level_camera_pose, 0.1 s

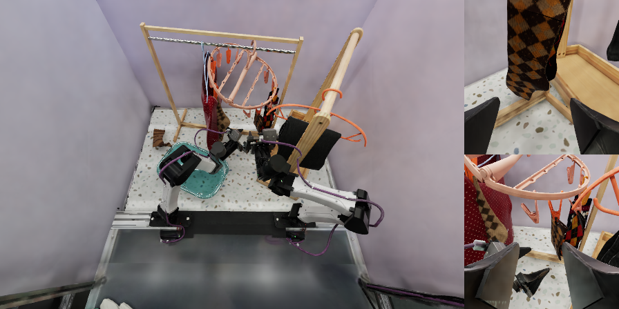R 105 593 437, -8 -16 98, 100 -2 8, 52. L 83 786 563, 72 -20 67, 68 0 -74, 87. Camera 973, 1 87 49, 100 -1 0
R526648359492484598600498508052 L521696391572480567568500426087

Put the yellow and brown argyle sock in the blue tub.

R526648359492485598600498508051 L521696391572478566568500426087
